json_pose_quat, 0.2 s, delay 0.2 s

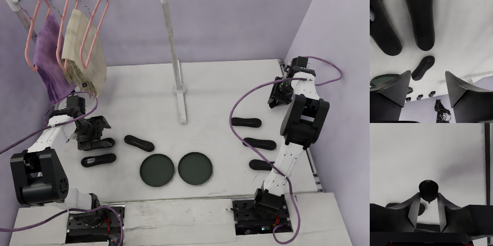R 449 -444 64, 37 4 -93, -34 -92 -18, 32. L 303 280 85, 21 -10 -97, 98 8 20, 70. Camera -166 -26 967, 50 -1 -86, -5 -100 -1
{"right": {"position": [0.449, -0.444, 0.064], "rotation": [0.057, -0.964, 0.186, -0.183], "gripper": 0.032}, "left": {"position": [0.303, 0.280, 0.085], "rotation": [0.113, 0.676, 0.728, 0.035], "gripper": 0.070}}

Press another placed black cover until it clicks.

{"right": {"position": [0.441, -0.319, 0.135], "rotation": [0.291, -0.870, 0.217, -0.333], "gripper": 0.021}, "left": {"position": [0.333, 0.208, 0.154], "rotation": [0.395, 0.709, 0.581, 0.059]}}
